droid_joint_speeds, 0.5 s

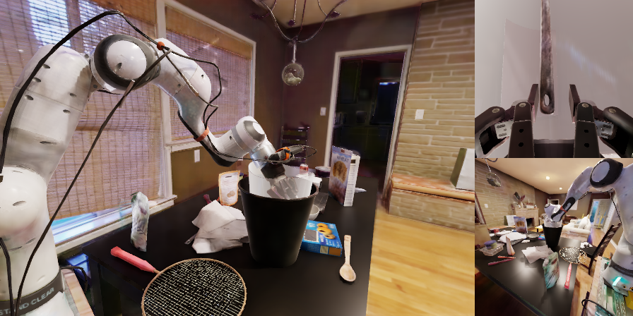R joints -8 25 -3 -103 -49 130 -65, 654 -243 215, 7 -62 -78, 100 -1 9, 35. Camera 0 -607 532, 70 68 -21, 70 -72 1

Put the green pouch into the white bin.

[0.00, 0.00, 0.00, 0.00, 0.00, 0.00, 0.00, 0.60]
